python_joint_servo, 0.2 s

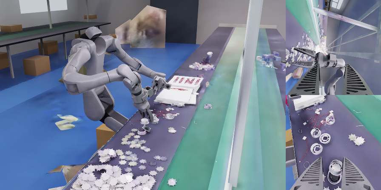R joints -54 -68 -29 -120 28 -64 64, 451 -182 88, 9 48 -87, 90 -41 -13, 63. L joints 67 48 35 -89 -146 59 -11, 452 -41 249, 19 -96 19, 17 22 96, 79. Camera 967 -1663 813, -33 88 -34, 94 35 0
right.servo_j([-0.941, -1.191, -0.506, -2.097, 0.487, -1.119, 1.113])
right.gripper.move(0.063)
left.servo_j([1.169, 0.846, 0.613, -1.559, -2.547, 1.037, -0.197])
left.gripper.move(0.079)

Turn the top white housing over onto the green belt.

right.servo_j([-0.747, -1.119, -0.695, -2.065, 0.370, -1.229, 1.170])
right.gripper.move(0.064)
left.gripper.move(0.078)
